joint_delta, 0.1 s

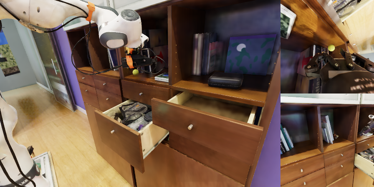R joints -9 -2 5 -114 47 126 -83, 637 76 409, 39 57 -72, -83 56 1, 59. Camera 175 -597 571, 54 75 -37, 79 -61 -9

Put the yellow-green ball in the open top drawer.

R509574504564528473431500
